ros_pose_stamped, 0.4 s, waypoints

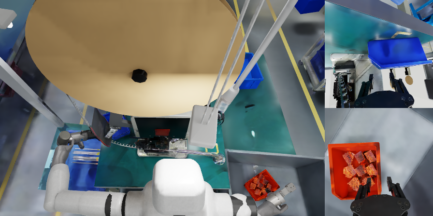R 112 -630 112, 21 -35 -91, -86 -51 0, 40. L 423 416 368, 41 -68 -61, 86 50 3, 40. Camera -36 45 1550, 47 2 -88, 2 -100 -1
right_pose: {position: {x: 0.1117, y: -0.6299, z: 0.1115}, orientation: {x: 0.851, y: -0.482, z: 0.180, w: 0.104}}
right_gripper: {position: 0.0401}
left_pose: {position: {x: 0.4229, y: 0.4156, z: 0.3680}, orientation: {x: 0.452, y: 0.775, z: -0.210, w: 0.390}}
left_gripper: {position: 0.0402}

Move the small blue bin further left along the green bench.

right_pose: {position: {x: 0.1117, y: -0.6297, z: 0.1114}, orientation: {x: 0.851, y: -0.482, z: 0.181, w: 0.104}}
right_gripper: {position: 0.0399}
left_pose: {position: {x: 0.4369, y: 0.3587, z: 0.3394}, orientation: {x: 0.466, y: 0.764, z: -0.230, w: 0.383}}
left_gripper: {position: 0.0396}
